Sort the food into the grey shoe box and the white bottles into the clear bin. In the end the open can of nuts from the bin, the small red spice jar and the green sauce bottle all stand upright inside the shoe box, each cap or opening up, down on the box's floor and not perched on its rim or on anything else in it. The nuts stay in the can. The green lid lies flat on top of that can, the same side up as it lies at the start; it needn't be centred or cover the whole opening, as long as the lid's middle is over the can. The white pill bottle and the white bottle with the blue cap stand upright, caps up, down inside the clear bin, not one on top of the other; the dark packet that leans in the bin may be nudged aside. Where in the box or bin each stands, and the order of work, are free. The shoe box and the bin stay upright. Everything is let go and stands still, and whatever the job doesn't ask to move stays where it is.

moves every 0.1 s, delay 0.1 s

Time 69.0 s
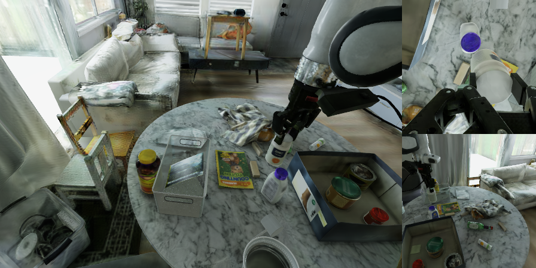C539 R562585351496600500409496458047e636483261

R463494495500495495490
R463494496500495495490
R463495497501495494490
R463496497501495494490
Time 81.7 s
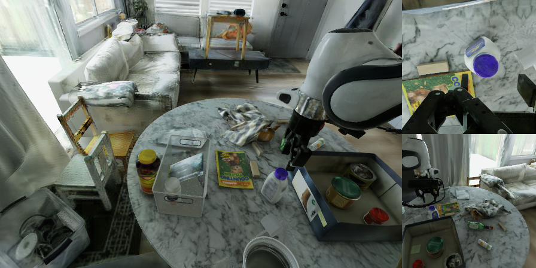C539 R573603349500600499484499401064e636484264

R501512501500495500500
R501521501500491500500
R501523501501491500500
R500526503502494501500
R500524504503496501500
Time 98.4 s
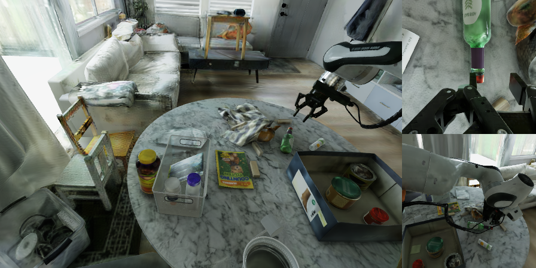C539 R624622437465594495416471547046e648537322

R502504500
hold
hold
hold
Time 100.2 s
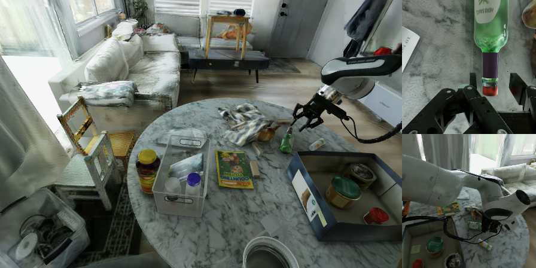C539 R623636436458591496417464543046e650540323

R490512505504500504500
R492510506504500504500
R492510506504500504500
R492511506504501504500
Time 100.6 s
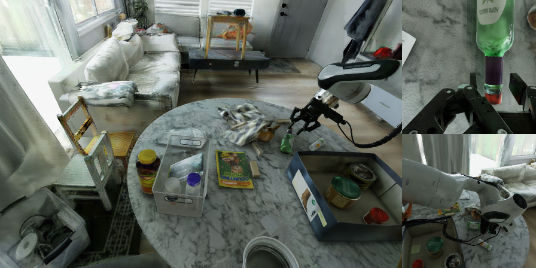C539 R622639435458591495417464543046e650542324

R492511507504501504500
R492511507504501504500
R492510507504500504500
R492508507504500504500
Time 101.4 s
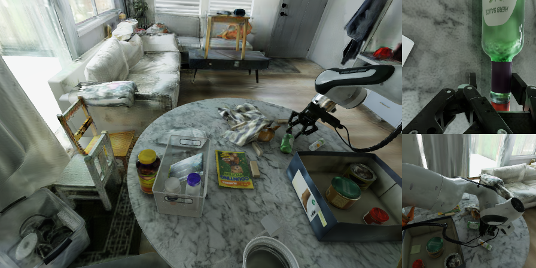C539 R621644435458590495417464543046e650544324

R494501509504501503500
R495501508504501504500
R496501506503500503500
R497501503502500502460
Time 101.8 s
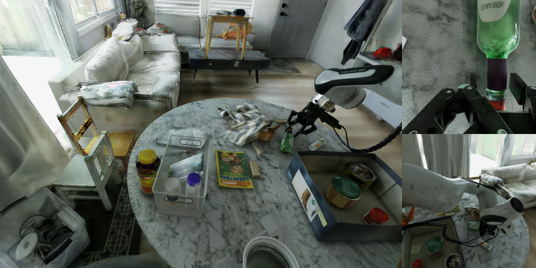C539 R620644437456590498418461542046e650544324

R499501501501500501460
R499500500501500501460
R500499499500500501467
R501499499500500500476
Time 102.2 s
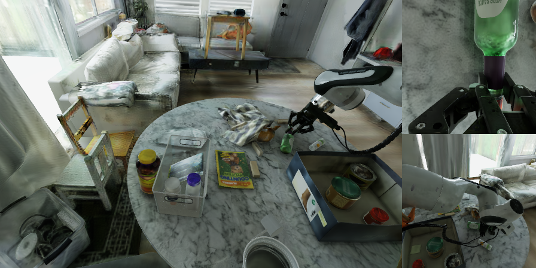C539 R620644437455589499419459542023e650545324

R501499498499500500477
R501499498499500500477
R501499498
hold
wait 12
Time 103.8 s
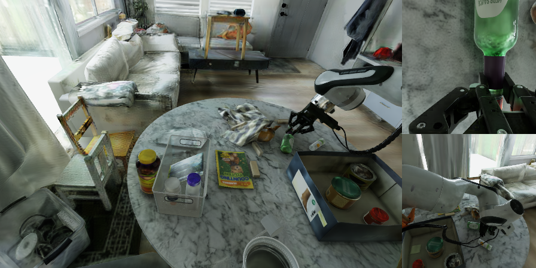C539 R620644437455589499419459542023e650544324

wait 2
R500493500
R500487500
R500467501
R500448501
R501430500
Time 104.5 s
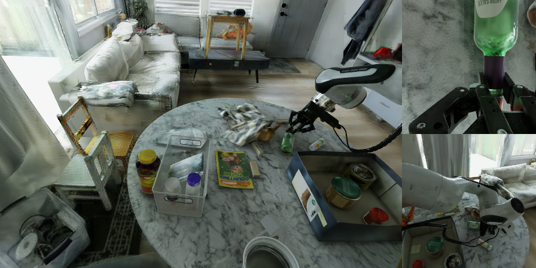C539 R620639437455589498419459541023e650541324

R501420499
R502423493502503497490
R502430486503505494490
R502446476505508488490
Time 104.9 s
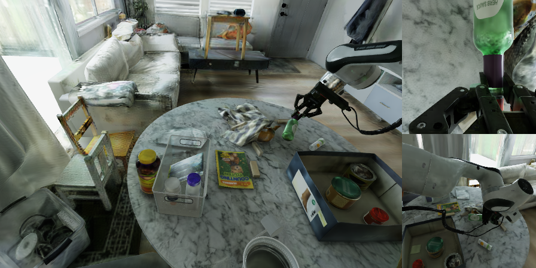C539 R619616438455589501419459541023e649530319

R501457469508511483490
R500466465511514479490
R499469461512515477490
R501470457513516477490
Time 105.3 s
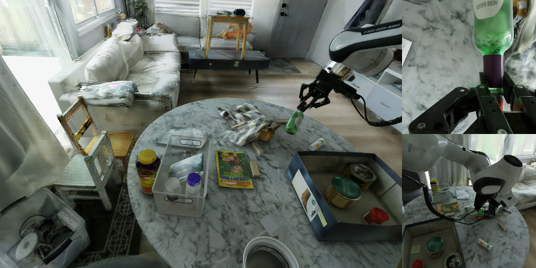C539 R619605432474596511417472548023e643512308

R503469457514516478490
R504469457515515480490
R503468458515515480490
R502468460516514481490
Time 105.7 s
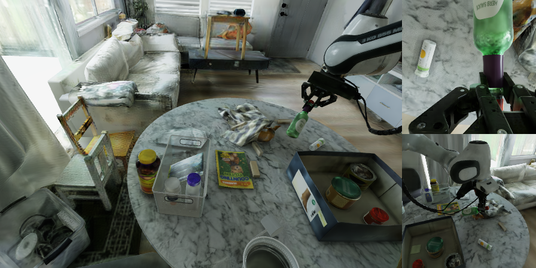C539 R619598420501597523419487558023e637498293

R499468462516514482490
R496469463516513482490
R495469465516512483490
R494470464516512483490
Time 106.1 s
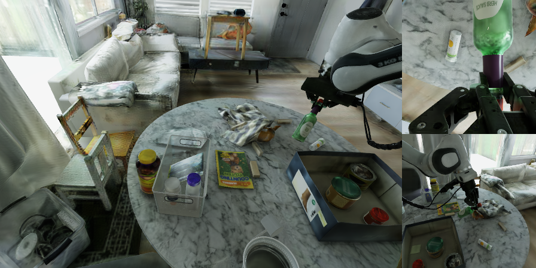C539 R620590409528590533427497568023e634491281

R495470464515512482490
R495469464514512482490
R495469465514512482490
R494470466514512481490
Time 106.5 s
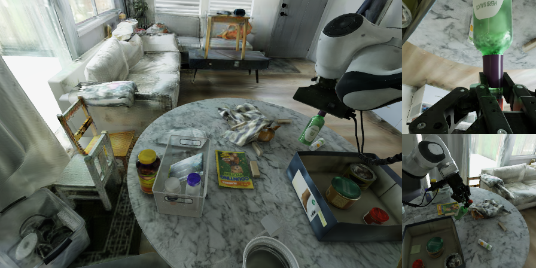C539 R620584397551577538437503578023e634487273

R493472466514512481490
R492474466514511481490
R491475466514511481490
R491477466513511480490
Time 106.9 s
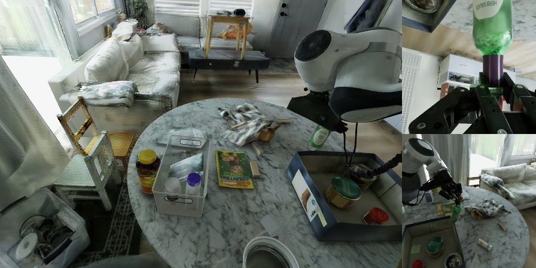C539 R620577385572558537451505587023e631487270

R490479466513511480490
R489484467513511479490
R488488467513511478490
R487501470511509481490
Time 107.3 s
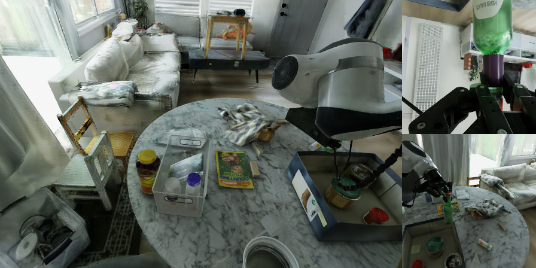C539 R621572371587537532465504593023e626488269

R486511473510507483490
R487522486507504489490
R489527495504502493490
R490528501502501497490
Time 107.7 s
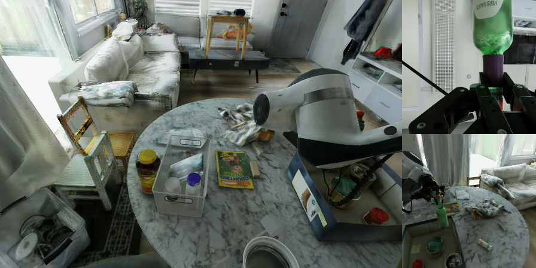C539 R619577364593522529471500596023e619491271

R491524503
R490520504
R489518504
R489517505
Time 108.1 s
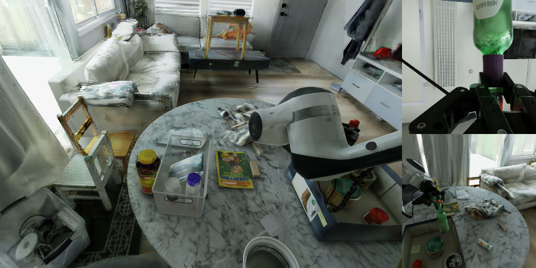C539 R620582363594519528472500596023e615494273

R488515505
R488516505499499503490
R488517505498499503490
R488518505498499503490
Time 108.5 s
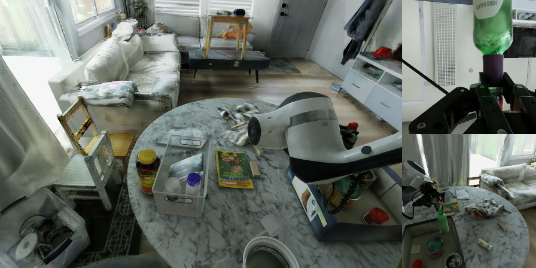C539 R620584363594518528471500596023e614495274

R488517505498500503490
R488515505499500503490
R488513505499500504490
R488511505499500504490
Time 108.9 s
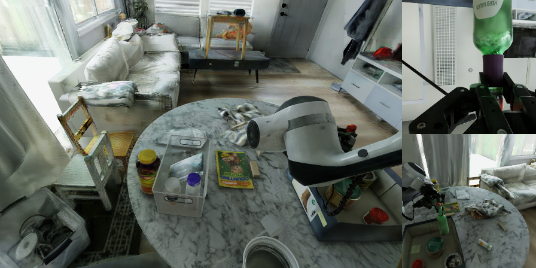C539 R620586363594517528471500596023e613496275

R488510505499500504490
R488510505498500504490
R490508505499500503490
R493505504
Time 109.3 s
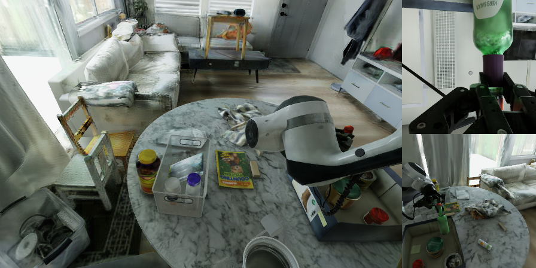C539 R618587364594521528471499596023e612496275

R496503502
R498501501
hold
hold
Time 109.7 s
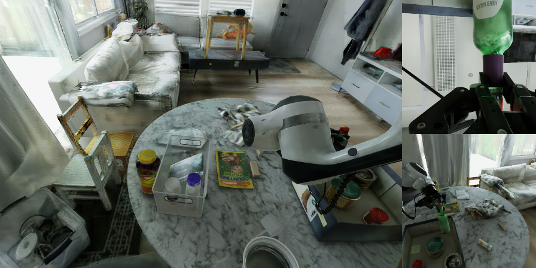C539 R617588364594521528472499596023e611497276

hold
hold
hold
hold
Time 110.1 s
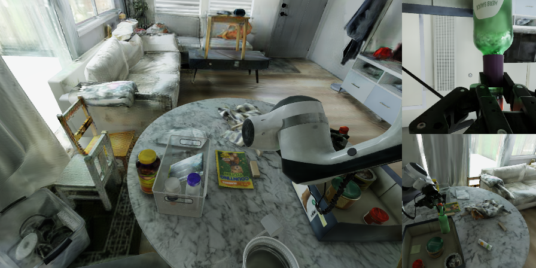C539 R617588365594521528471500596023e611497276

hold
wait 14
R501511499497500507490
R500522498495500514490
R500534499495500516490
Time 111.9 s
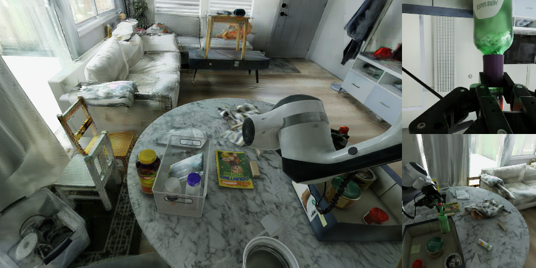C539 R616590364593526527471500596023e612497276

R502538500496500514490
R502538500497500510490
R502533499498500507490
R500530500499500505490
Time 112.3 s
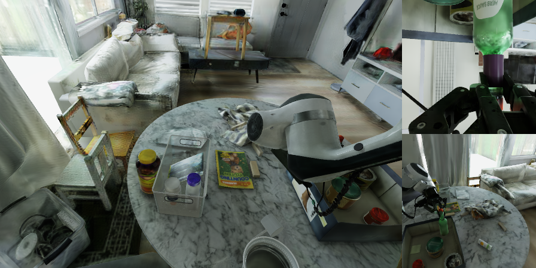C539 R617599364589537527471502596023e614496276

R499527501501500503490
R499526501
R499524502
R499522502
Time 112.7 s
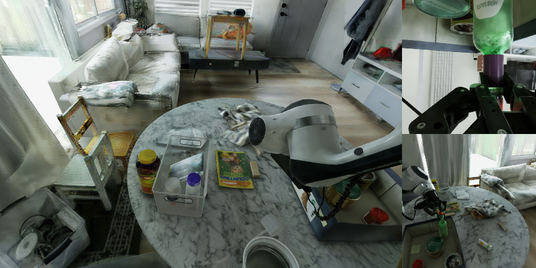C539 R617604363588539527470502595023e613497277

R499521503
R499520503
R498518503
R498517503
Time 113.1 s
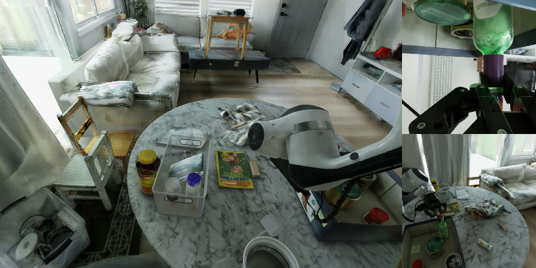C539 R617607363588538527470502595023e612498278

R498517504
R498515504
R498513504
R498512504
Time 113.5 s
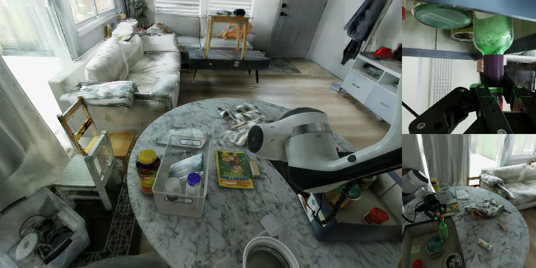C539 R617608363588538527470502595023e611499278

R498511504
R498509504
R498506503
R498503502
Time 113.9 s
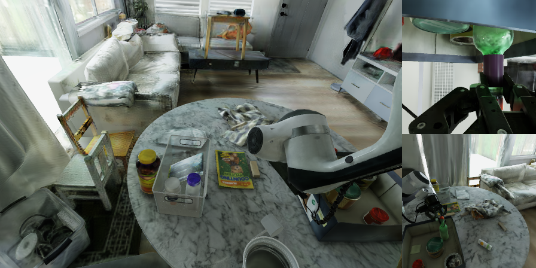C539 R617611364588539527471500596023e611499279

R498501501
hold
hold
hold
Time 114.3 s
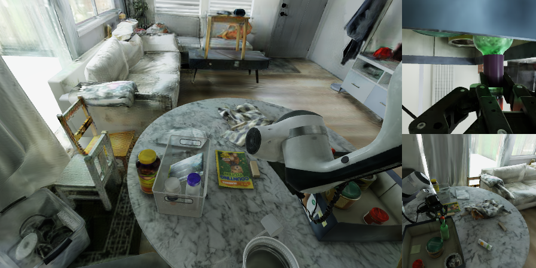C539 R617611364588539527471500596023e610500280

R501499499
R501499499
R501499499
R501499499
R501499499
R501499499
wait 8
R501499499499500500522
R501499499499500500522
R501498499499500500522
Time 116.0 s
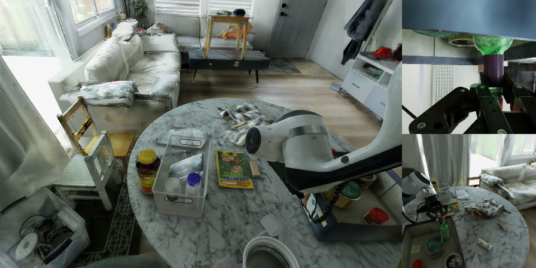C539 R617611364588539527471500596030e610500280

R500499499499500500515
R500500499499500500506
hold
hold
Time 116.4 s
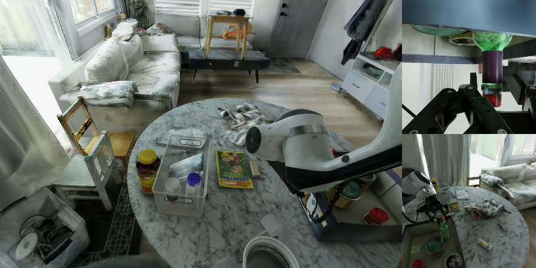C539 R617611364588539527471500596045e610500280

hold
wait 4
R497495499
R493490498
R484475495
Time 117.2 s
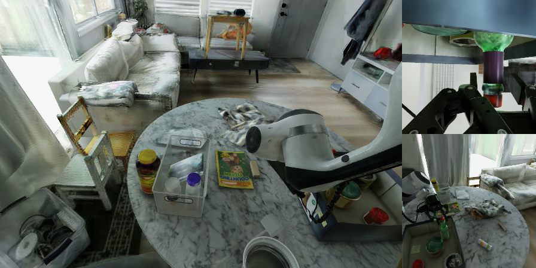C539 R617610364588539526471501596045e611499279

R474461493
R464448491
R459442489
R467454492
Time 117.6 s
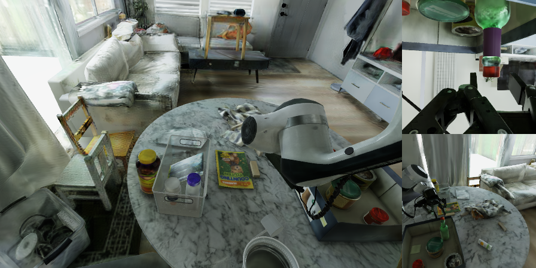C539 R609598361588539526471501596045e612497276

R477469495
R489486499
R495496501
R497500502
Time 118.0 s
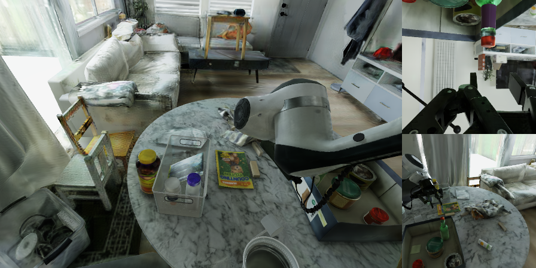C539 R604590360588540526471501596045e614495273

R496500502
R496500502
R496501502
R496501502
R497501502
R498501501
R499501501
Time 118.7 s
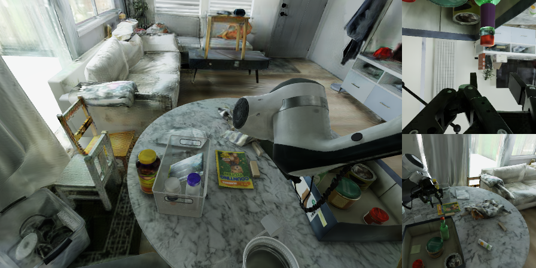C539 R604590360588539526471501596045e613495273

hold
hold
hold
hold
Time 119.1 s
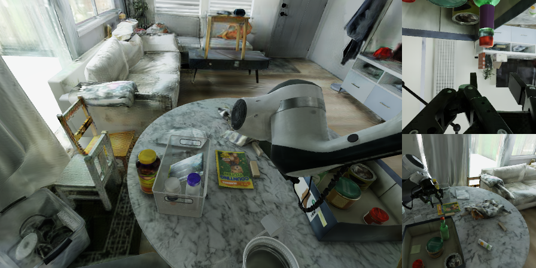C539 R603590360588539526471501596045e613495274

hold
hold
hold
hold
